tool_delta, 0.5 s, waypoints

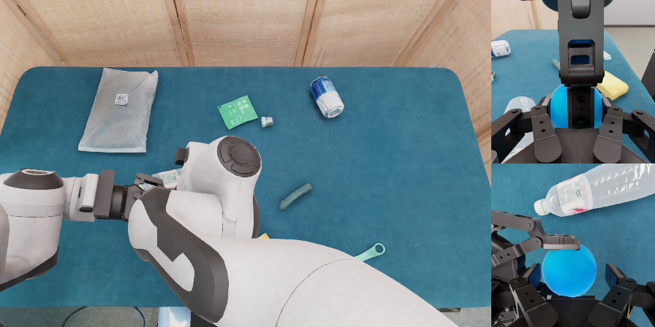R -151 712 161, -44 90 -3, 90 44 -1, 78. L -159 710 165, 93 37 0, 1 0 -100, 51. Camera 847, 1 93 36, 100 -1 0

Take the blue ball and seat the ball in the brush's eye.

R505498504499504499501 L500500500500500500460
